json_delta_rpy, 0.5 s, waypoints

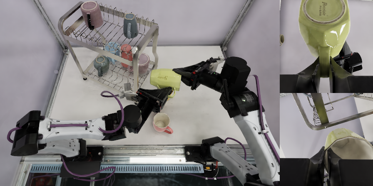R 239 -125 373, 66 72 -22, -30 -1 -95, 5. L 176 -89 338, 84 -54 5, 0 8 100, 13. Camera -126 2 848, 50 2 -87, 0 -100 -2

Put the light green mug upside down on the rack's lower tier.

{"right": {"position": {"x": -0.2, "y": 0.0, "z": 1.0}, "rotation": {"roll": -0.2, "pitch": -0.1, "yaw": 0.4}, "grip": 0.44}, "left": {"position": {"x": 0.5, "y": 0.8, "z": 0.6}, "rotation": {"roll": 0.1, "pitch": -0.3, "yaw": 0.4}, "grip": 0.00}}
